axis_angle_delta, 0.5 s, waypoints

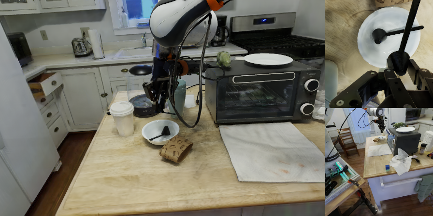R 774 128 132, 13 17 -98, -1 99 17, 28. Camera 298 471 424, 71 -53 -46, -63 -78 -7

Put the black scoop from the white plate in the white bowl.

position: 1.0 0.3 0.0; rotation: 0.96 -0.13 0.24 1.7; gripper: 0.0
